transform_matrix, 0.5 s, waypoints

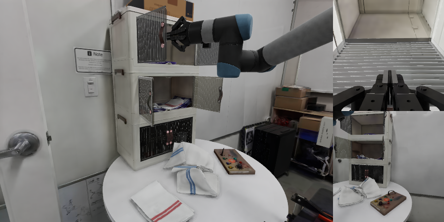R 709 99 677, 92 39 0, 0 0 -100, 1. Camera 130 501 538, 80 -55 -23, -57 -82 1
matrix: 0.391 -0.002 0.920 0.709 -0.920 0.002 0.391 0.099 -0.002 -1.000 -0.002 0.677; gripper: 0.001

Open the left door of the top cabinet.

matrix: 0.391 -0.002 0.920 0.703 -0.920 -0.001 0.391 0.127 0.000 -1.000 -0.003 0.679; gripper: 0.020
